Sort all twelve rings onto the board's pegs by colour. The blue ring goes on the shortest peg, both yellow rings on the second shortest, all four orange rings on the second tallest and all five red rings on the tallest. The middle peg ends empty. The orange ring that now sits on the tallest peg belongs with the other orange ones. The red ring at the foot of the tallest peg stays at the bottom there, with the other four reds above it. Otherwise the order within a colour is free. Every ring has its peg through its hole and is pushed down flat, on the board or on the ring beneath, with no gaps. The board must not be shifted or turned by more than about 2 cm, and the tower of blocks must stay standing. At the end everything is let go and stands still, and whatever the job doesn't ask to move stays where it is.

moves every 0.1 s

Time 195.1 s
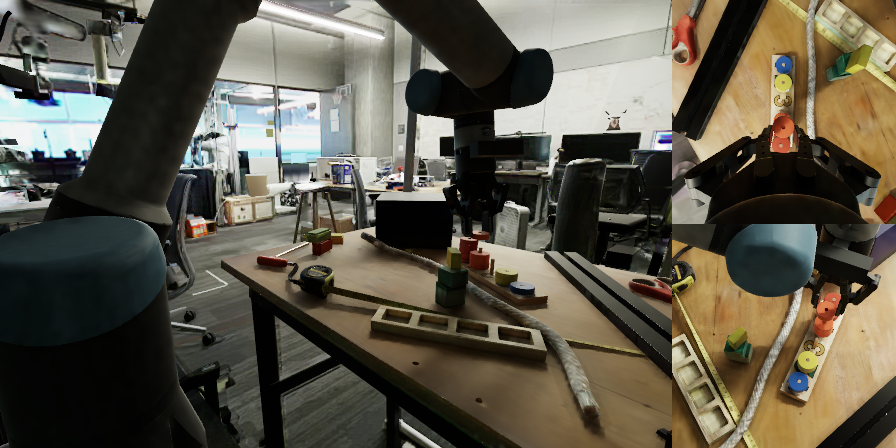C512 R569543417504599483402500478033

R501509498
R501508498
R501508499
R501507499
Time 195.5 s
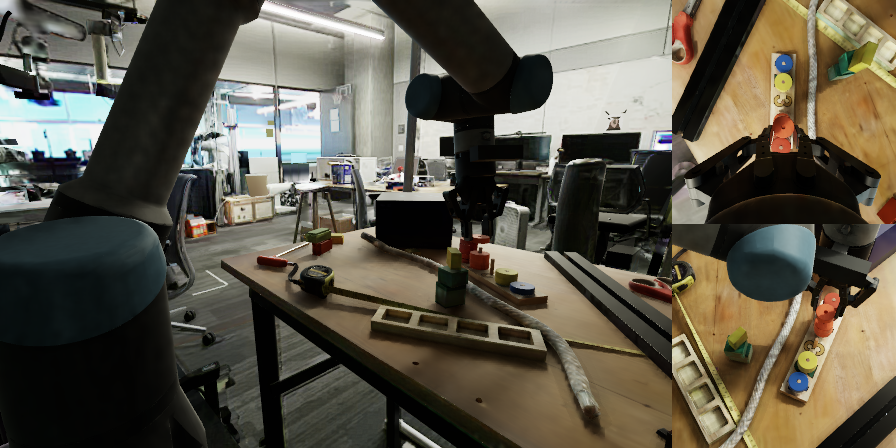C512 R569545417504599483402500478033

R501506499
R500505499
R500505499
R500505498
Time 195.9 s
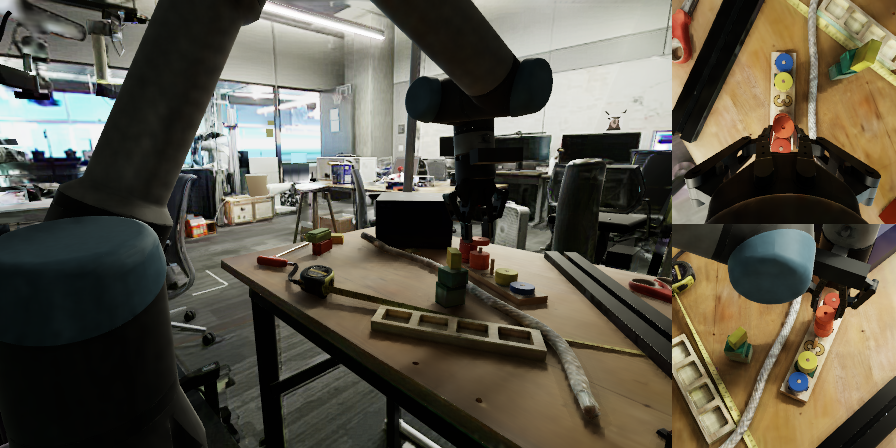C512 R569546417504599483402500478033

R500505499
R500505499
R501505499
R501504499
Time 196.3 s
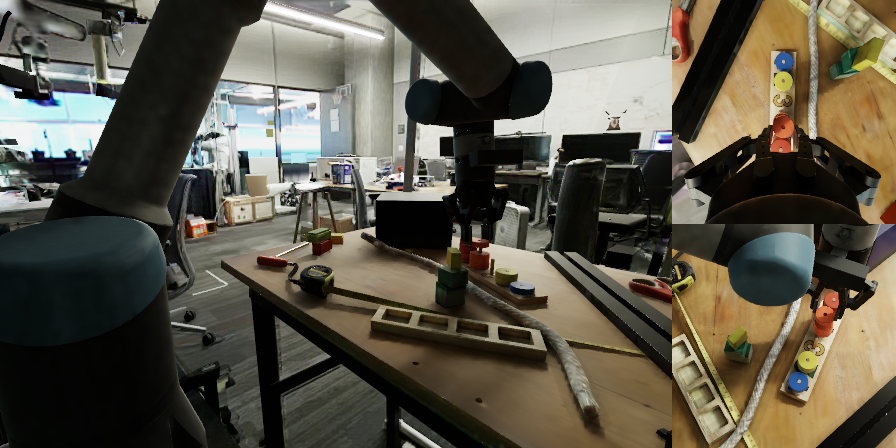C512 R569547417504599483402500478033

R501504499
R500504499
R500504499
R501504499
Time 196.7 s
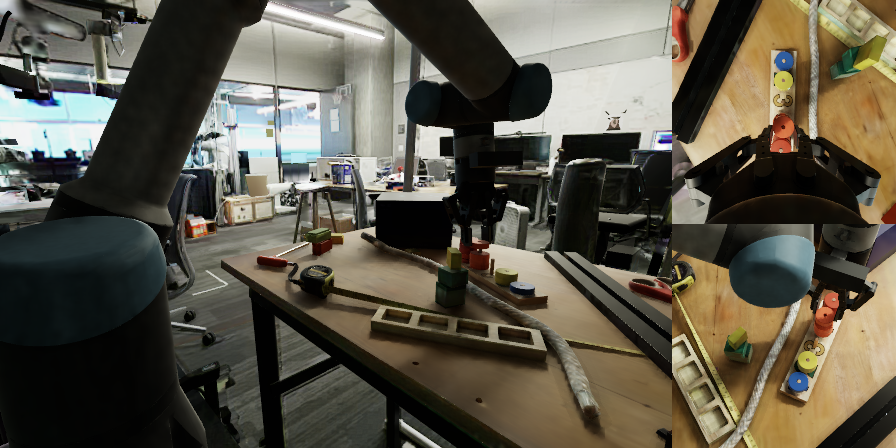C512 R569547417504599483402500478033

R501503499
R501503499
R501503499
R501503499
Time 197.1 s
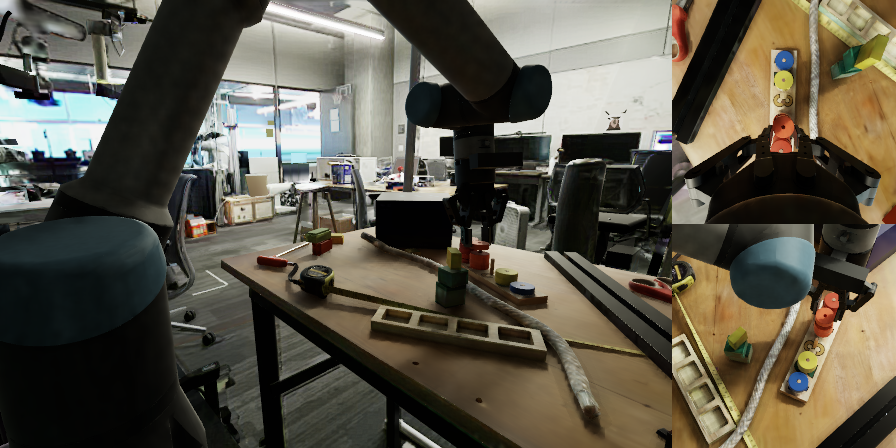C512 R569548417504599483402500478033

R501503499
R501503499
R501502499
R501502500
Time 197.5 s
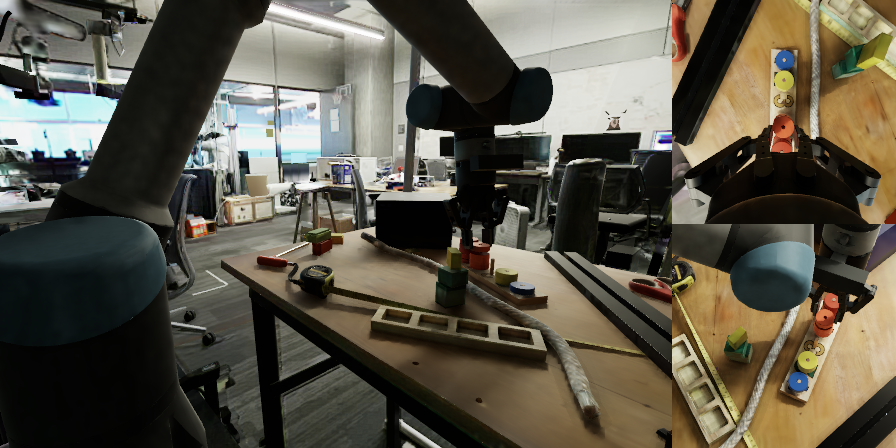C512 R569549416504599483402500479033

hold
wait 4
R499501500
R499502500
R499503500
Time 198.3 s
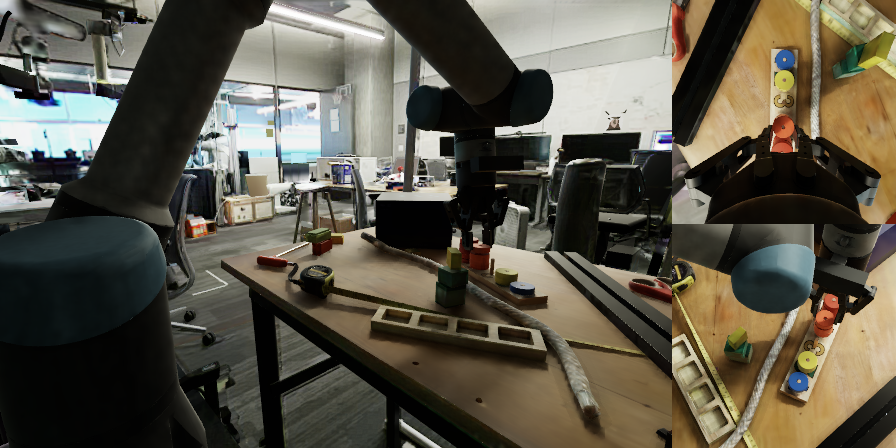C512 R569549416504599483402500479033

R499503500
R499503500500500500514
R499502500500500500512
R499501500500500500512
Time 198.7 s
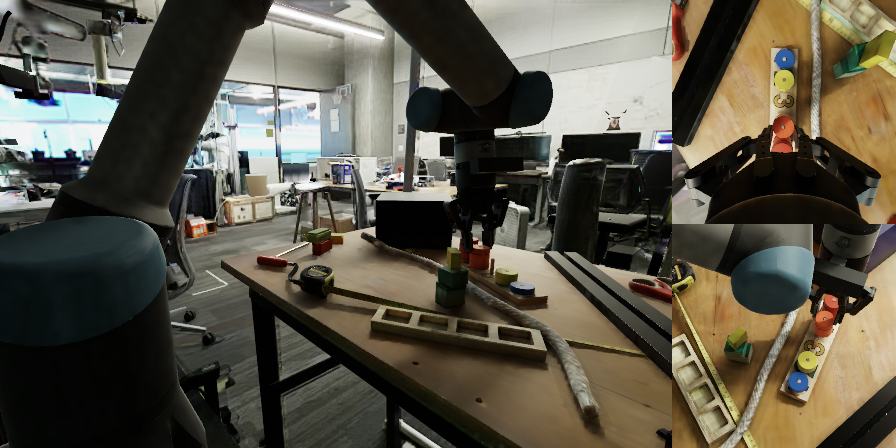C512 R569550416504599483402500479033

R499501500500500500512
R499501500500500500512
R500500501
R500500501
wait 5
R500493500
R500487500
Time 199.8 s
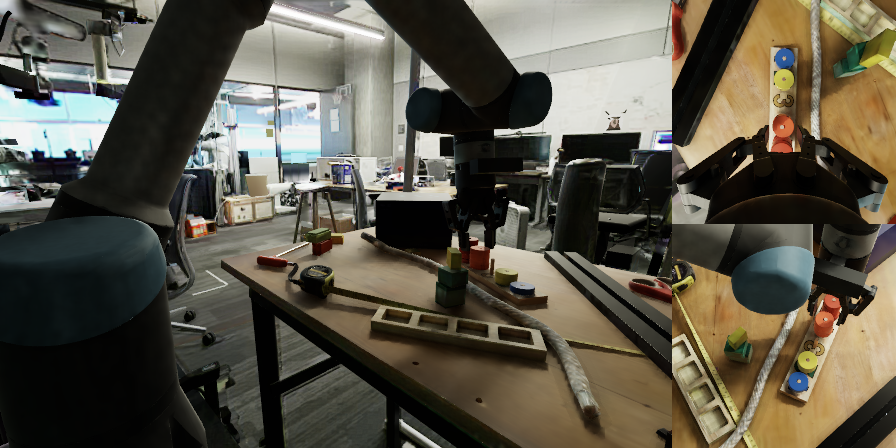C512 R569550417504599483402500479045

R500482500
R500477500
R500478500
R500477500
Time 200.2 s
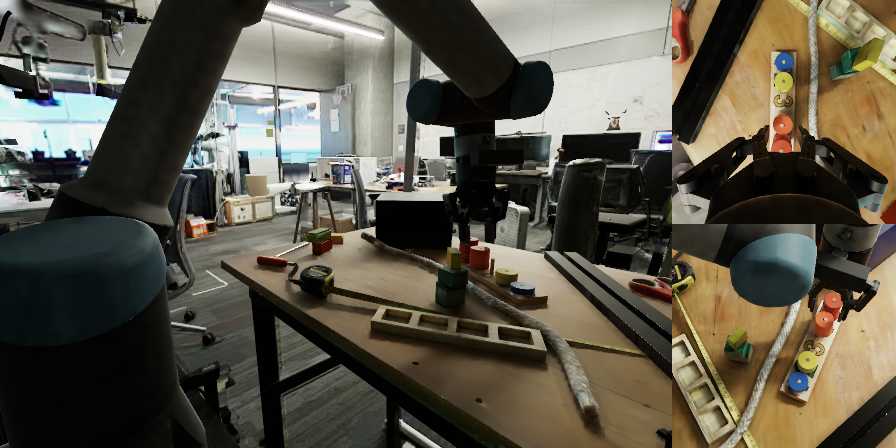C512 R569546417503599483402500479045

R500476500
R500474500
R500473500
R500476500
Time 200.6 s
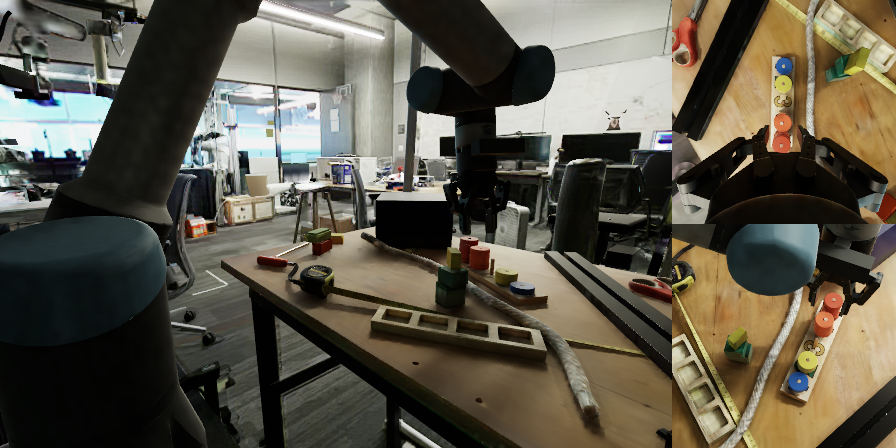C512 R569541417503599483402500479045

R500481500
R500487500
R501491500
R501494500
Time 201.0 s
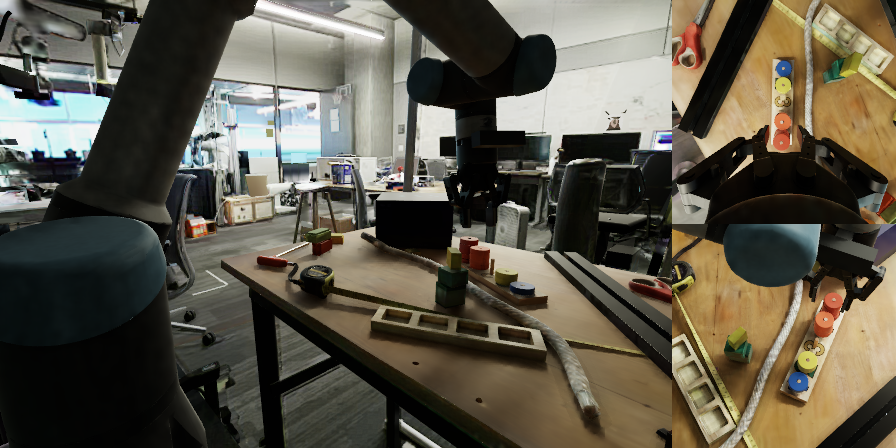C512 R569538417503599483402500479045

R500495500
R500496500
R500496499
R500497499
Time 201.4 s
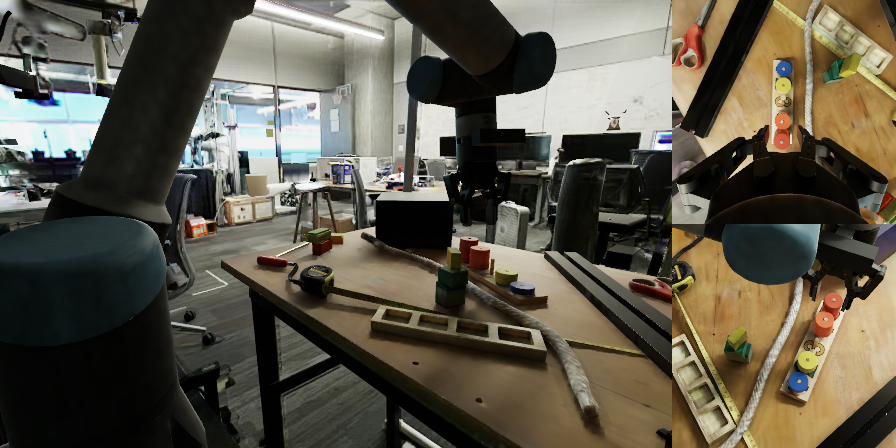C512 R569537417504599483402500479045

hold
hold
hold
hold
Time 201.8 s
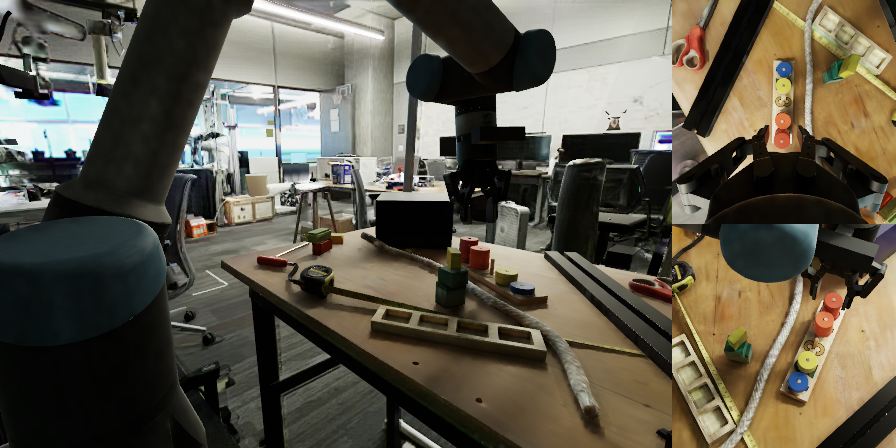C512 R569537417504599484402500479045

hold
hold
hold
hold
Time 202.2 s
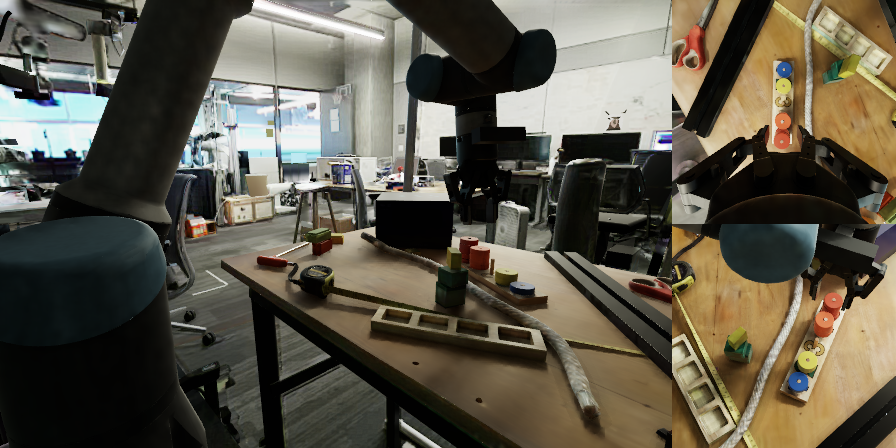C512 R569537416504599484402500479045

hold
hold
hold
hold
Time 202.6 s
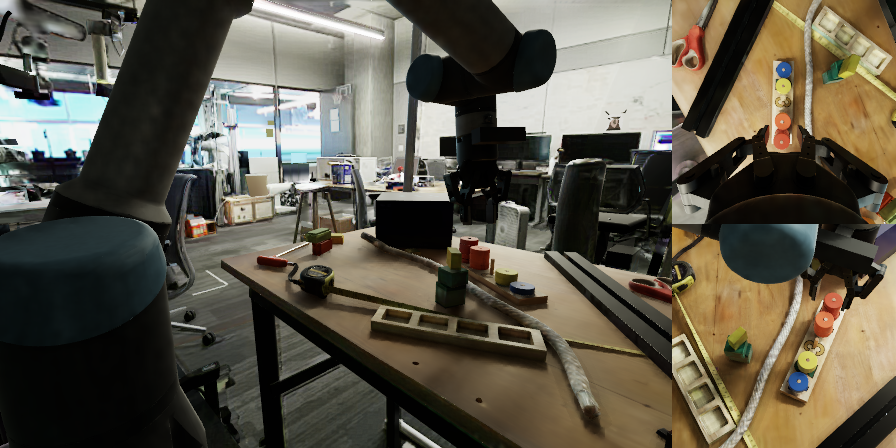C512 R569537416504599483402500479045

hold
hold
hold
hold
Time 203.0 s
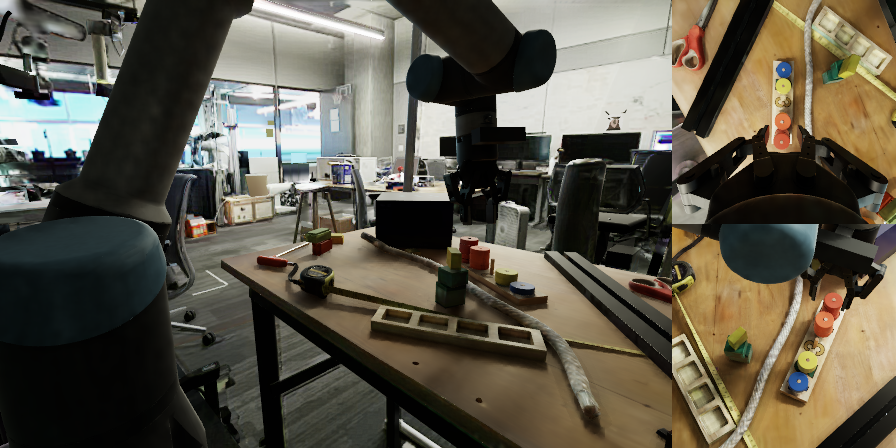C512 R569537416504599483402500479045

done
